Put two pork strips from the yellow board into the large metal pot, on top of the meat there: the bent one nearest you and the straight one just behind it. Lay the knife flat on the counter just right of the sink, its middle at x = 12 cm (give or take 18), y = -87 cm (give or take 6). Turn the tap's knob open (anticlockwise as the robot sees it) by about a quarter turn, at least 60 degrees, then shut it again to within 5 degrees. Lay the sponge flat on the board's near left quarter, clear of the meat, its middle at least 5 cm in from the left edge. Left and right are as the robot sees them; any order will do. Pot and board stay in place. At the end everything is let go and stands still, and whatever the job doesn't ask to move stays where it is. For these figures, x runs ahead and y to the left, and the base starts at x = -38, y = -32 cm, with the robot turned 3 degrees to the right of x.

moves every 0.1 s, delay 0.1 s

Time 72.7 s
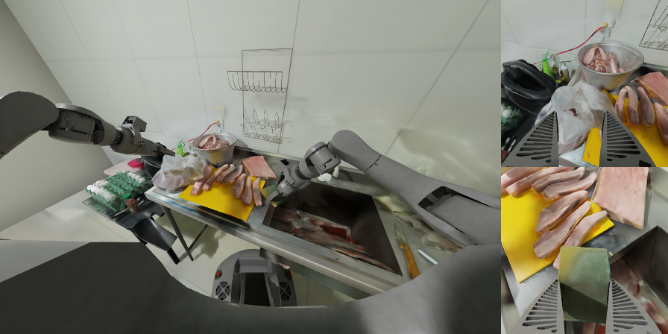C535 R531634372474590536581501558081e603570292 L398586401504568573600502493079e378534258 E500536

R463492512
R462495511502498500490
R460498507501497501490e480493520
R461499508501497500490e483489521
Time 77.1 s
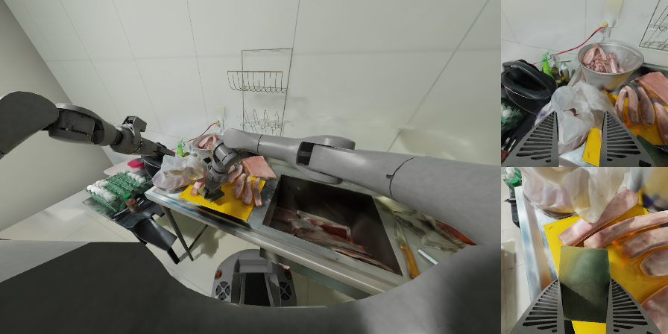C535 R451638383466589531568501574081e543553315 L398586401504568573600502493079e378534258 E500536

R499520501
R497519496
R498516496
R498514497
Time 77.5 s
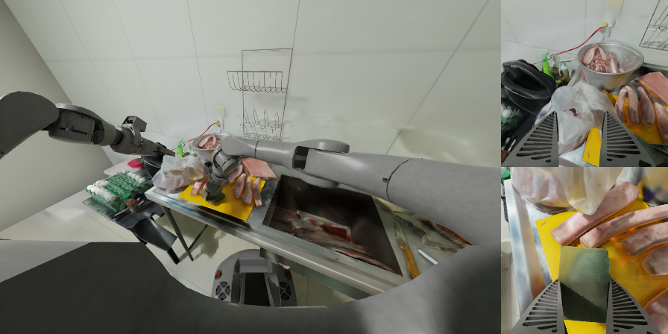C535 R451645385467589532569500572081e541555314 L398586401504568573600502493079e378534258 E500536

R498511497
R499508496
R499505496499500501515
R499503497499500501515
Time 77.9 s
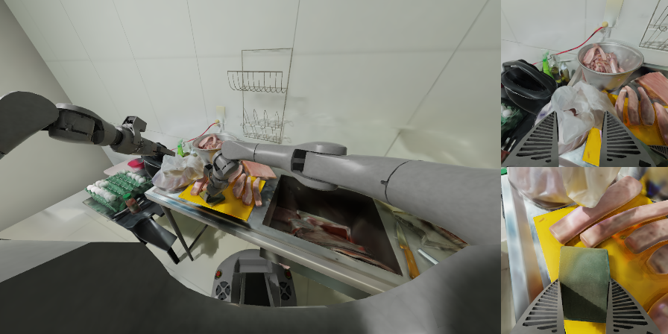C535 R451648385467589532569500572081e540556313 L398586401504568573600502493079e378534258 E500536

R500502498500500500514
R500502498500500500505
R500502498
hold
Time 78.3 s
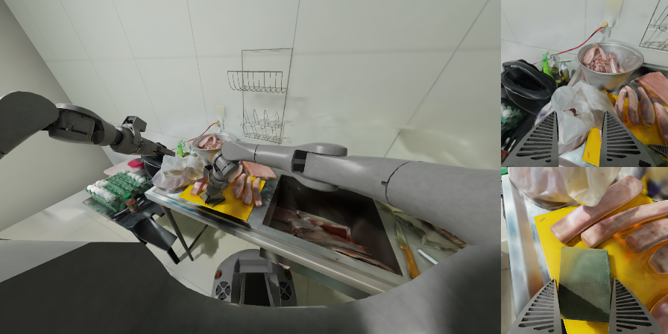C535 R451648384467589532569500572094e541556313 L398586401504568573600502493079e378534258 E500536

hold
R504485495
R508470491
R513459486499500500526
R516455485499500500526
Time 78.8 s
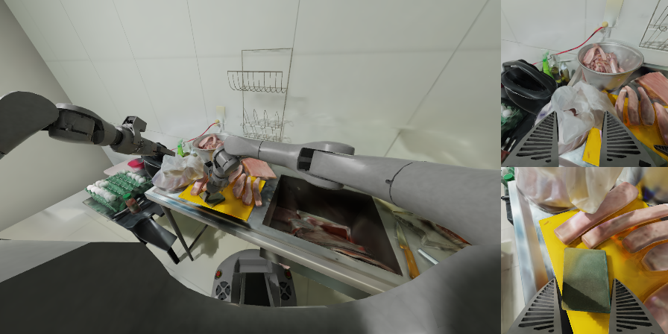C535 R452640382467589532569500572099e545556315 L398586401504568573600502493079e378534258 E500536

R518451484500499500516
R520450483
R513469490
R505489497
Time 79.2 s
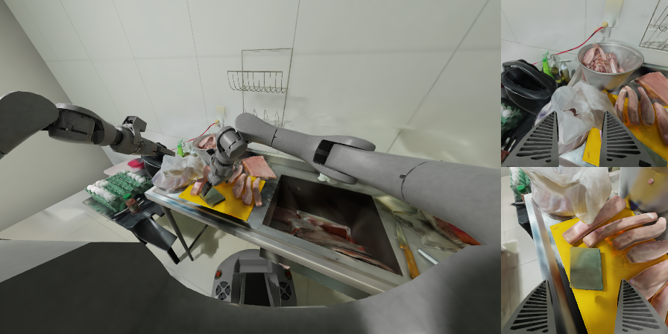C535 R459623376466589531569501572119e554554318 L398586401504568573600502493079e378534258 E500536

R501498499
R500498498
R499498499
R499498498
R499498499
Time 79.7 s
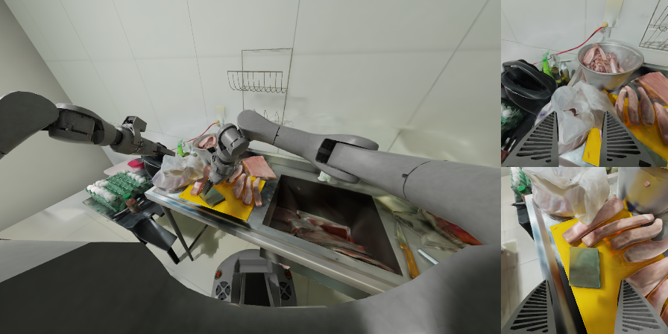C535 R460621375467589532569500572119e555554318 L398586401504568573600502493079e378534258 E500536

hold
hold
hold
hold
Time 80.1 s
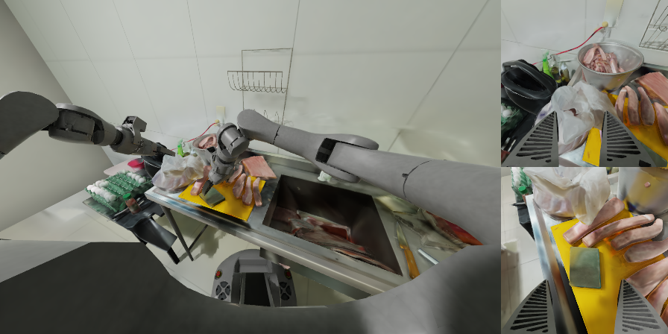C535 R460621375466589531569500573119e555553318 L398586401504568573600502493079e378534258 E500536

hold
hold
hold
hold
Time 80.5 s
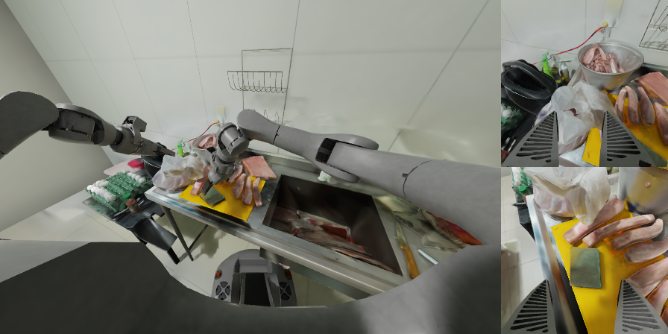C535 R459621375466589531569500573119e555553318 L398586401504568573600502493079e378534258 E500536

hold
hold
hold
hold
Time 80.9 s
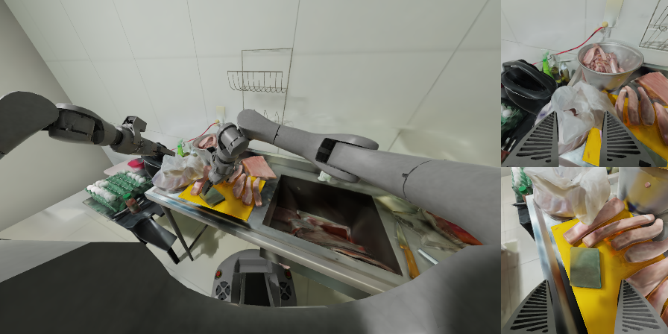C535 R460621375466589531569500573119e555553318 L398586401504568573600502493079e378534258 E500536

hold
hold
hold
hold
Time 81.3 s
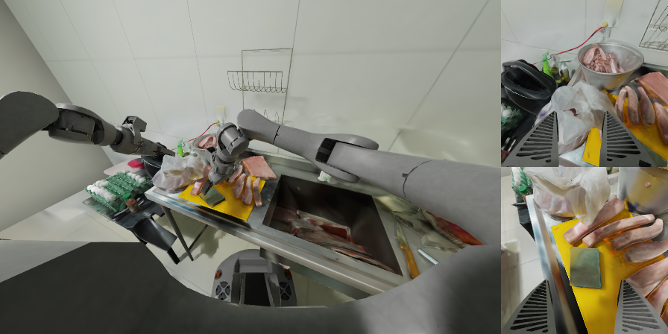C535 R460621375466589531569500573119e555553318 L398586401504568573600502493079e378534258 E500536

done
